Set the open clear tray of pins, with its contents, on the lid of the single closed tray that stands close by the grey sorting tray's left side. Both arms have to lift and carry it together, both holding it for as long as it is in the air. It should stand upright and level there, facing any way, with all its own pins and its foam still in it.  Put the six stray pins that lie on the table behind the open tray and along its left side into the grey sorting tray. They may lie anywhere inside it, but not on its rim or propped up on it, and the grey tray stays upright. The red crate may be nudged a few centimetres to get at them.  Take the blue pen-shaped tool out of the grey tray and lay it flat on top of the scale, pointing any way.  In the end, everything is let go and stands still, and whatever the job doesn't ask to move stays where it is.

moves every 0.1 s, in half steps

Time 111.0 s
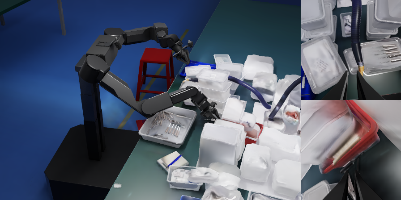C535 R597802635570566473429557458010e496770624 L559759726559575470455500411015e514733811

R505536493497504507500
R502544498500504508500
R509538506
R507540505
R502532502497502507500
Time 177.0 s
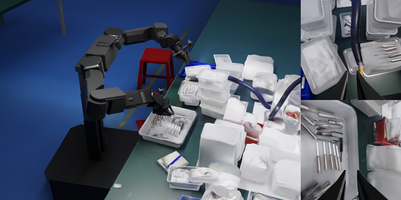C535 R529782625569571515571439465018e440720572 L559759726559575470454500411014e514733811

R497492505
hold
hold
hold
hold
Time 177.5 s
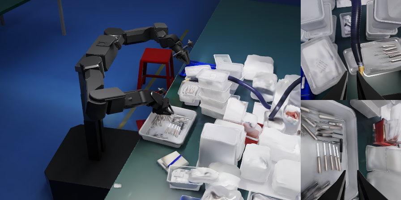C535 R529782626569571516571438465018e440720572 L559759726559575470454500411014e514733811

hold
hold
hold
hold
hold
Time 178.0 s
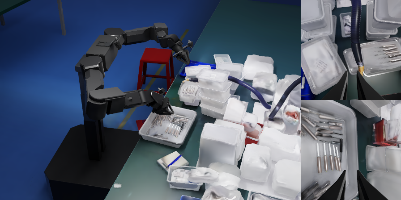C535 R529782626569571516571438465018e440720572 L559759726559575470454500411014e514733811

hold
hold
hold
hold
hold
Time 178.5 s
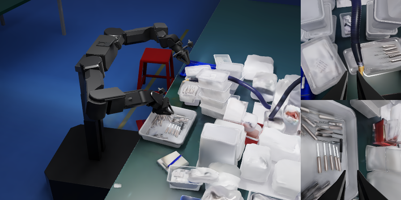C535 R529782626569571516571438465018e440720572 L559759726559575470454500411014e514733811

done
